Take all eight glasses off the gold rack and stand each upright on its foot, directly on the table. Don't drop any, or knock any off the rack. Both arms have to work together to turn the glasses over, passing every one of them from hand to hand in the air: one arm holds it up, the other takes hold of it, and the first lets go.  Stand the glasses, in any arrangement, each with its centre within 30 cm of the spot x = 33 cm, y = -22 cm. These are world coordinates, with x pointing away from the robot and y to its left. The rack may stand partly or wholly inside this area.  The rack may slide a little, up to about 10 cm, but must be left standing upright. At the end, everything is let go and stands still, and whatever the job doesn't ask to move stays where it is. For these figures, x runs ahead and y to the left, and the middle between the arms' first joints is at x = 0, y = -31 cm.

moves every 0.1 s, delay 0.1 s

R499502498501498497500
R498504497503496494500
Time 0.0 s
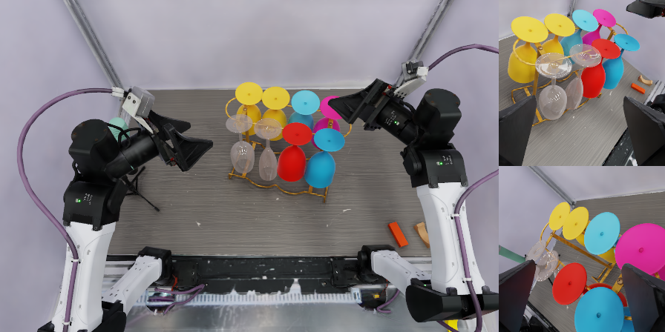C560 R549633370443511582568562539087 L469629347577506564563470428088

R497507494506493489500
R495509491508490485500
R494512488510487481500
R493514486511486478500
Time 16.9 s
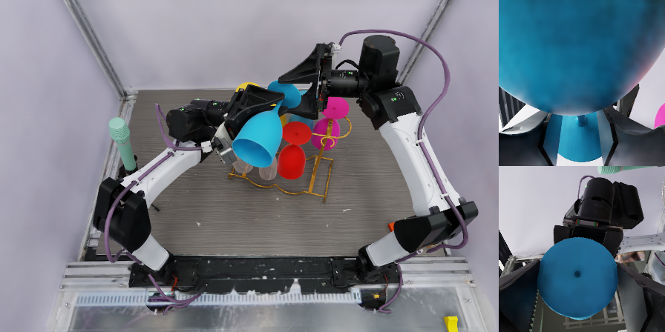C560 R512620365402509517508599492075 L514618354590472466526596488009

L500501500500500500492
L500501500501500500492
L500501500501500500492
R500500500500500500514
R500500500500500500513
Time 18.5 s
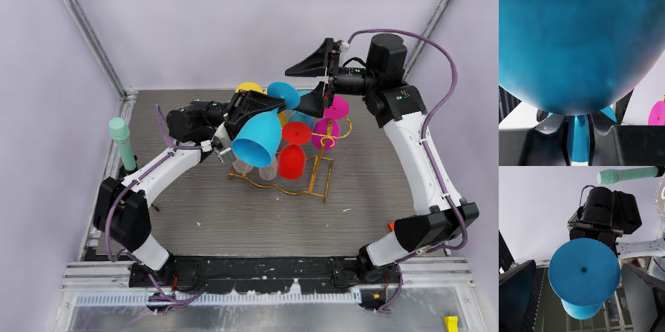C560 R518620370403509524507599490086 L512620356591472469524596483009

R516501498506505499500 L479501540482493502492
R511499495506503499500 L486500533484495501492
R510501496508503498500 L489500537483496501492
R509503497510503497500 L490499541483496500492
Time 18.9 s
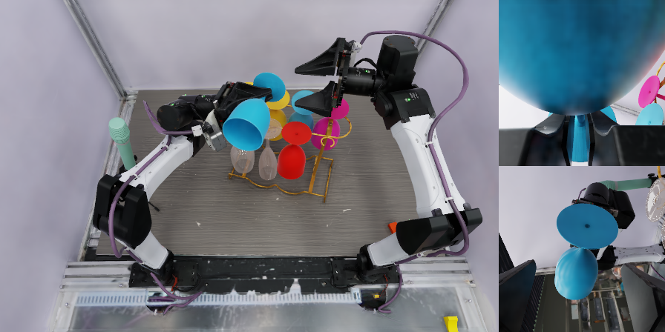C560 R522620370405509528507599492086 L507622366594472478521594472009

R510506498511504496500 L487497547481496500492
R509505498509503497500 L489498539484496500492
R509505497511503496500 L489499539483496499492
R508506497512503495500 L490499539482496499492
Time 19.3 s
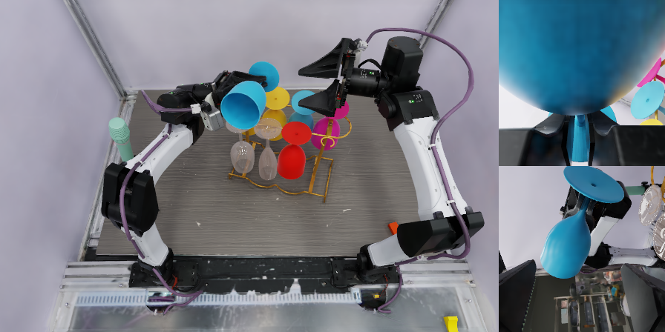C560 R524621370405509531509600499086 L505625378595473485519590461009

R508507497513503494500 L489498546481495499492
R507507497511503495500 L490499541482496499492
R506508497511503494500 L490503543481495499492
R506510497512503494500 L490504543480495499492
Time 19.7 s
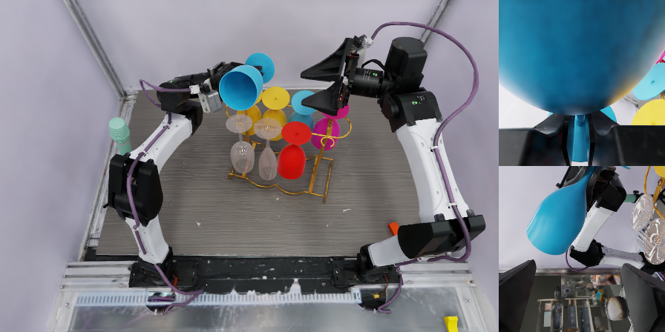C560 R525622370406509533513599509086 L503627389596473490519584450009

R506511497513503493500 L489504548480494498492
R506510497511503494500 L490503541482494498492
R505509497512502493500 L490508542481494498492
R505510497513502493500 L490510542481494498492
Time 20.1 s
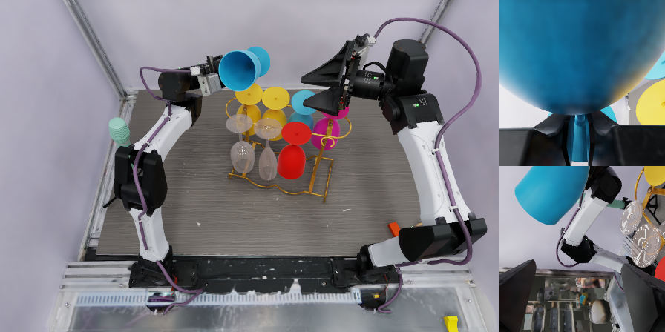C560 R526623370407510535518596520086 L501630400596474498520577439009

R505512497515502492500 L489511547481494498492
R504510496512502493500 L490509540483494498492
R504510495513502492500 L491516538482494499492
R503510496514502492500 L493520535481495500492
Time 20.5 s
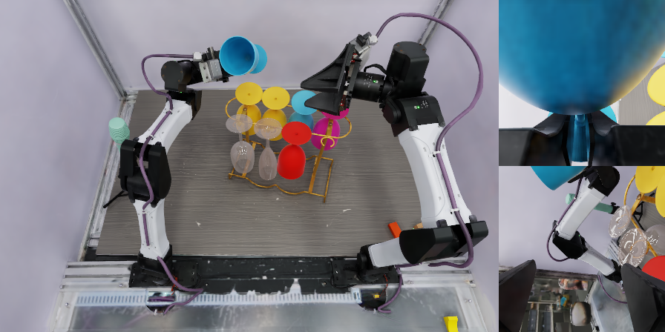C560 R527625370408511537523592530086 L499636411597475505521567429009

R502512495516501491500 L493523536481495501492
R502511496513501492500 L493519531484495500492
R502512495513501492500 L493525530483495501492
R500512495514500491500 L495527529483495501492
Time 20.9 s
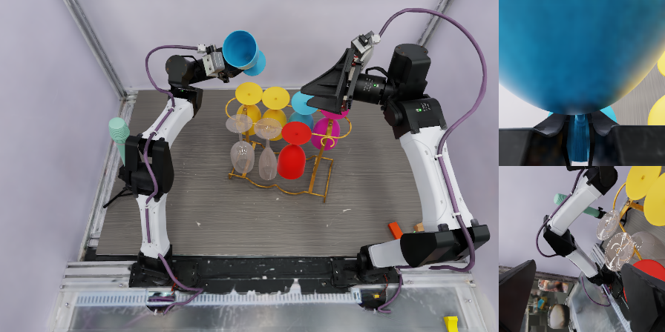C560 R528627370409512539529586541086 L499645419597479510521556420009

R500514494515500490500 L496530530483495501492
R499511494513499492500 L496523525486495501492
R499512493513499492500 L495528524486496501492
R499513494514499491500 L496529523487496502492
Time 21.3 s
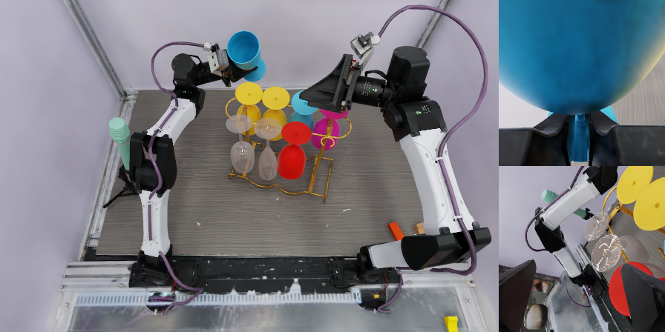C560 R528629370410514540535578552086 L500656425598484515520542412009

R498514493516499490500 L496532523487497502492
R498511494513499491500 L496526520490497502492
R499512494513500491500 L497529518490497502492
R499512494514500491500 L497530517491496502492
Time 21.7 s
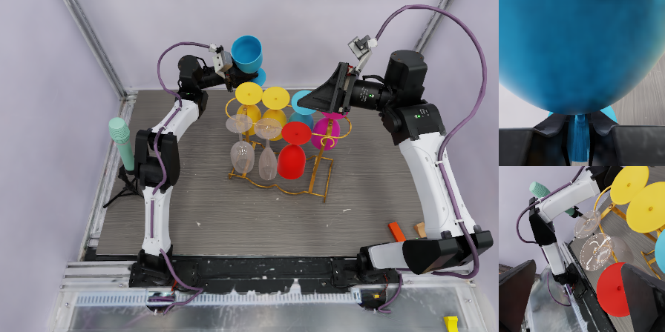C560 R527631369410515541539569561086 L501667429598489517519530407009

R498514494516499490500 L498532517491496502492
R499512494513499492500 L498525515494496502492
R499511495514499491500 L500528514494496502492
R499512496514499491500 L502530514495496501492
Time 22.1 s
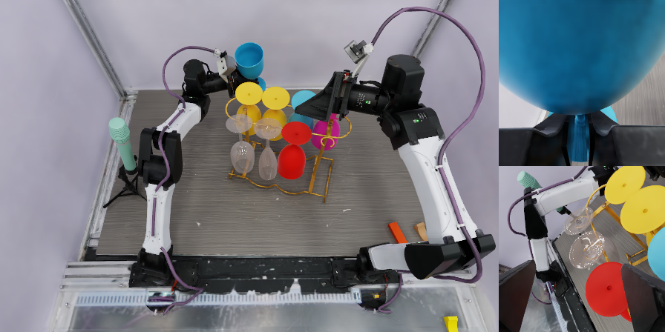C560 R527634368411516542543558569086 L501678432598494520521520404009

R498513495515499490500 L503534514495496501492
R499512495512499492500 L503528512496497501492
R499512495512500492500 L503530511496496501492
R500512495513499491500 L504529510496496501492
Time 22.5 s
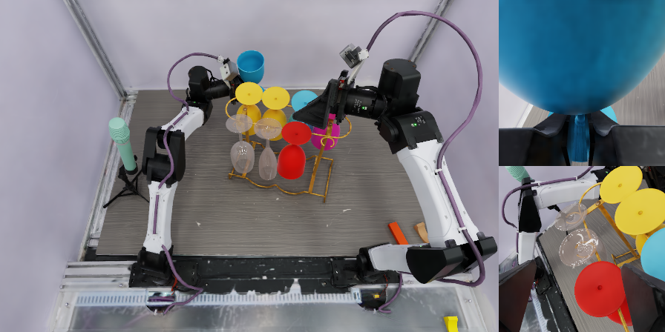C560 R526636368411518543546547576086 L501690436597497524524511404009

R499513495514499490500 L506533510496496501492
R499510496512499492500 L507528507497497501492
R499512496511499492500 L509534506497496502492
R500513496511499492500 L510534505497496502492
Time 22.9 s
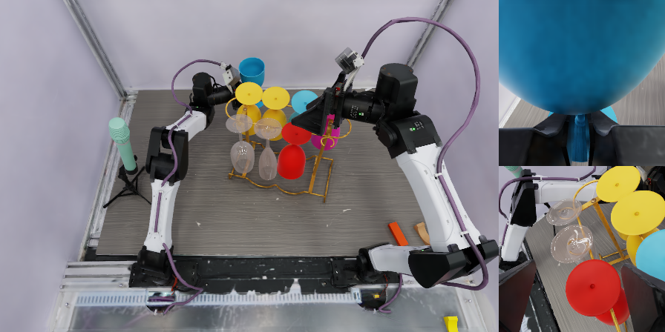C560 R525638367412519543548535581086 L502701438596500528528505404009

R499515495512499491500 L510538506497495502492
R500512495511499492500 L508534504497496502492
R499511496511499492500 L507539504497496502492
R500510497510499493500 L507538503498496502492
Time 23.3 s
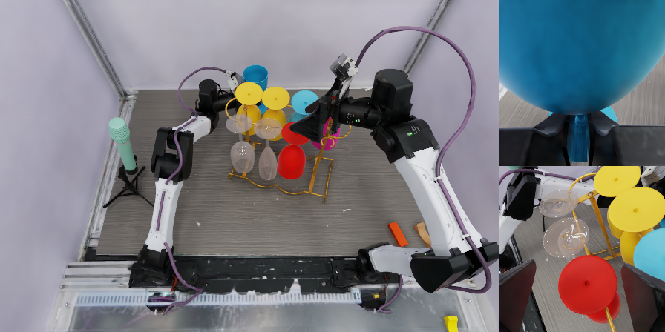C560 R525641366413521544548525584086 L504711440595504532532500405009

R500512496509499493500 L507537502499495502492
R500512496508499493500 L507535501499496502492
R500508497507500495500 L506523499501498502492
R500508496507500495500 L505516500503499501492
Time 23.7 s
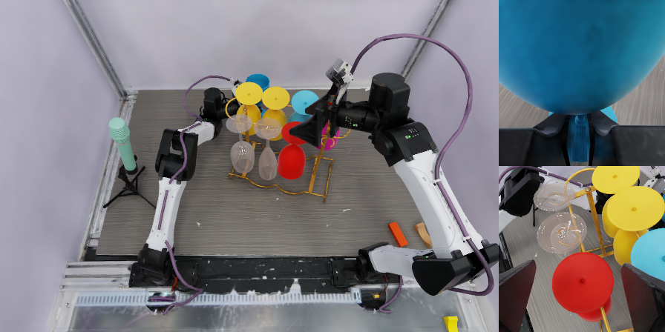C560 R525643366413523544548516586086 L505723441593509537537495407009

R500509496506500495500 L504512500504499501492
R500509496506499495500 L504513499504499501492
R500508497506499495500 L504514498503499501492
R500508497505499496500 L505513497503500501492
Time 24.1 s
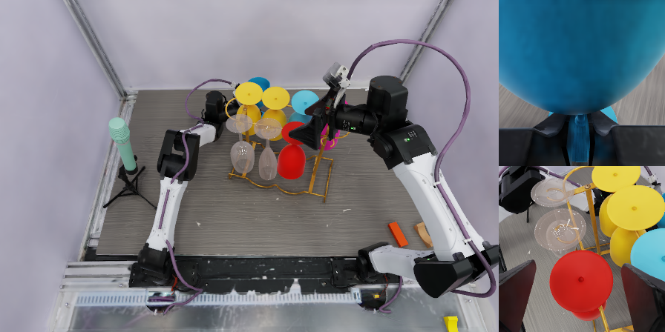C560 R525644365414524545549511587086 L505727441592510539540495408009

R500508496504499496500 L505509497504501500492
R499508496504499496500 L504508497505501500492
R499509495505499496500 L504507498505501500492
R499510495505499495500 L504507497505501500492
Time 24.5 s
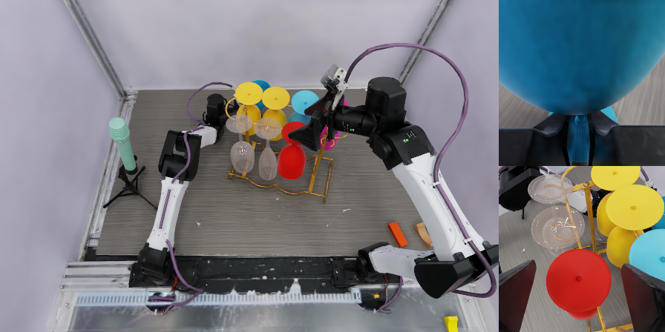C560 R524646365414525545548508587086 L505730441591511540541494409009

R500509495504500496500 L504505497505502500492
R500505497504500497500 L505503497505502499492
R501505497502500498500 L505502496504502500492
R501505497 L504502496504502500492
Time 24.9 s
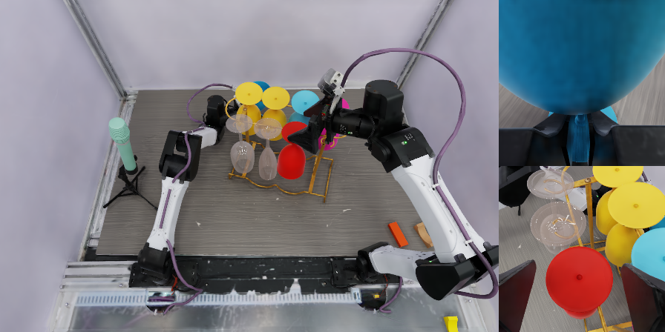C560 R524647365415526546548504588086 L505731442591510541541495409009

R500504497 L505502496503502500492
R500504497 L505502496503502500492
R500503497 L504502496503502500492
R500502498 L503502497
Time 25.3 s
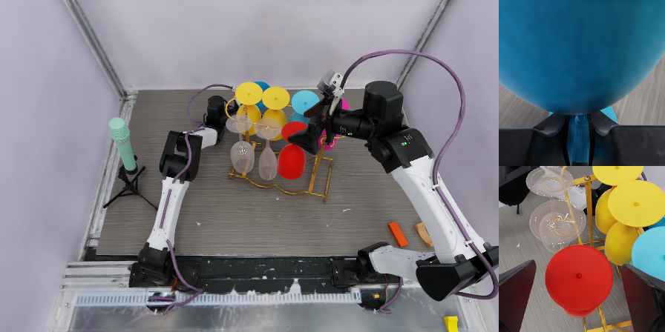C560 R524648364415527545548504588086 L506731441591510540541497409009

L501502497
L500501498
hold
hold
